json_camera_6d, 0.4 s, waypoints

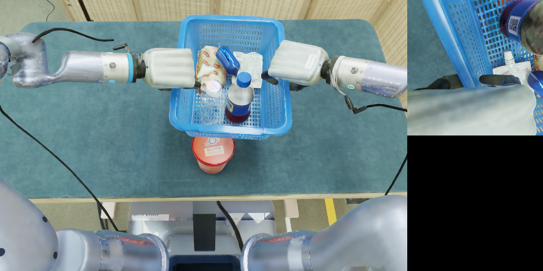R 185 -123 687, -2 30 95, -93 -36 10, 13, tips 1 102 108, -14 118 139, -21 84 90, -36 87 74, -51 84 64. L -57 -115 683, 8 33 94, 100 -7 -6, 9, tips 6 99 109, 28 111 141, 29 83 90, 42 89 75, 56 85 62. Camera 841, 1 -43 -90
{"right": {"position": [0.185, -0.123, 0.687], "rotation": [-0.375, 0.881, -0.289, -0.927, -0.362, 0.098], "gripper": 0.013, "thumb": [0.001, 0.102, 0.108], "index": [-0.014, 0.118, 0.139], "middle": [-0.021, 0.084, 0.090], "ring": [-0.036, 0.087, 0.074], "little": [-0.051, 0.084, 0.064]}, "left": {"position": [-0.057, -0.115, 0.683], "rotation": [-0.045, -0.941, 0.336, 0.996, -0.070, -0.063], "gripper": 0.009, "thumb": [0.006, 0.099, 0.109], "index": [0.028, 0.111, 0.141], "middle": [0.029, 0.083, 0.090], "ring": [0.042, 0.089, 0.075], "little": [0.056, 0.085, 0.062]}}

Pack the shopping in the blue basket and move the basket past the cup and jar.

{"right": {"position": [0.328, -0.082, 0.714], "rotation": [-0.481, 0.836, -0.265, -0.877, -0.458, 0.148], "gripper": 0.000, "thumb": [0.001, 0.102, 0.108], "index": [-0.014, 0.118, 0.139], "middle": [-0.021, 0.084, 0.090], "ring": [-0.036, 0.087, 0.074], "little": [-0.051, 0.084, 0.064]}, "left": {"position": [0.087, -0.099, 0.721], "rotation": [0.076, -0.937, 0.341, 0.993, 0.040, -0.110], "gripper": 0.000, "thumb": [0.006, 0.099, 0.109], "index": [0.028, 0.111, 0.141], "middle": [0.029, 0.083, 0.090], "ring": [0.042, 0.089, 0.075], "little": [0.056, 0.085, 0.062]}}
